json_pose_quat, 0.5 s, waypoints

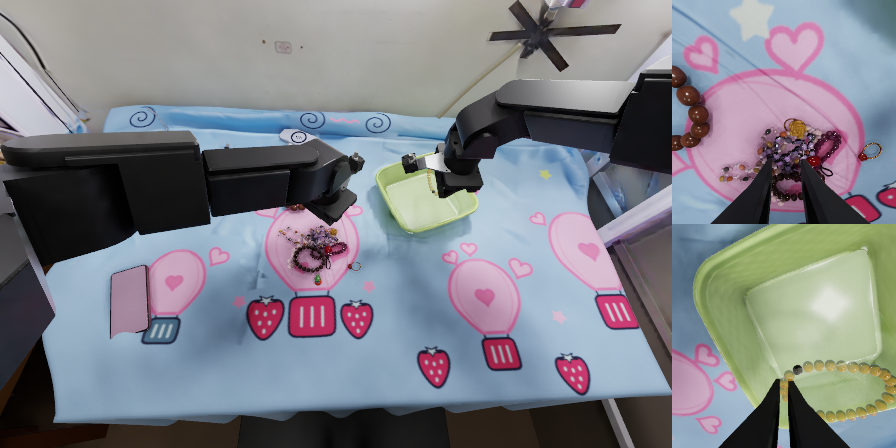R 581 -200 90, -2 1 -100, 100 0 -2, 6. L 538 42 61, 0 -1 -100, -63 -77 1, 22. Base. Camera 220 25 599, 49 0 -87, 0 -100 0
{"right": {"position": [0.581, -0.200, 0.090], "rotation": [0.011, -0.706, -0.708, 0.001], "gripper": 0.006}, "left": {"position": [0.538, 0.042, 0.061], "rotation": [0.003, 0.942, -0.336, -0.001], "gripper": 0.022}, "base": [0.000, 0.000, 0.000]}

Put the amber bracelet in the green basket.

{"right": {"position": [0.587, -0.203, 0.094], "rotation": [0.003, -0.707, -0.707, -0.001], "gripper": 0.000}, "left": {"position": [0.537, 0.032, 0.053], "rotation": [0.002, 0.940, -0.340, -0.001], "gripper": 0.021}}
